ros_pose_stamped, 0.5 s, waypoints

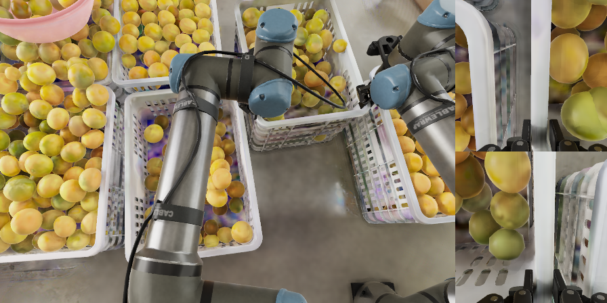R 615 -246 270, -9 -1 -100, 12 -99 0, 21. L 580 85 278, -9 -2 -100, 14 -99 1, 21. Camera 256 190 958, 29 -1 -96, -2 -100 1
right_pose: {position: {x: 0.6148, y: -0.2463, z: 0.2698}, orientation: {x: 0.997, y: 0.062, z: -0.045, w: 0.002}}
right_gripper: {position: 0.0208}
left_pose: {position: {x: 0.5803, y: 0.0853, z: 0.2778}, orientation: {x: 0.997, y: 0.069, z: -0.043, w: 0.007}}
left_gripper: {position: 0.0209}

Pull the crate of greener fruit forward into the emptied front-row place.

right_pose: {position: {x: 0.5996, y: -0.2476, z: 0.2736}, orientation: {x: 0.997, y: 0.062, z: -0.053, w: 0.001}}
left_pose: {position: {x: 0.5580, y: 0.0825, z: 0.2807}, orientation: {x: 0.997, y: 0.065, z: -0.050, w: 0.006}}
left_gripper: {position: 0.0208}
